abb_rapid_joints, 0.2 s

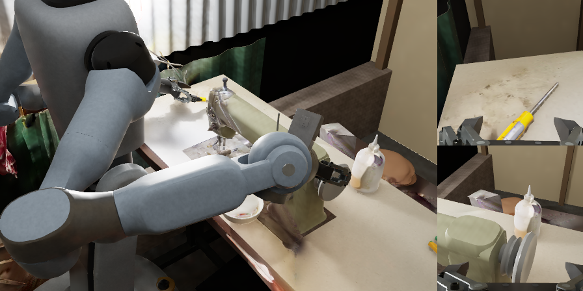R joints -128 52 107 122 50 -35 -52, 292 -452 271, 74 32 -60, 37 -93 -3, 103. L joints 86 -70 -31 -117 -15 29 -4, 463 271 36, 87 -2 -50, -9 -99 -10, 79. Camera -339 -950 909, 48 64 -60, 80 -59 0
T_ROB_R: MoveAbsJ [-128.2,52.1,107.5,121.8,49.6,-35.1,-52.2], vmax, fine, tool0;
T_ROB_R: g_MoveTo 103.2;
T_ROB_L: MoveAbsJ [85.8,-70.2,-31.5,-117.3,-14.6,29.4,-3.7], vmax, fine, tool0;
T_ROB_L: g_MoveTo 79.1;

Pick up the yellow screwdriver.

T_ROB_L: MoveAbsJ [85.1,-70.1,-30.9,-115.8,-14.5,28.5,-3.7], vmax, fine, tool0;
T_ROB_L: g_MoveTo 79.8;
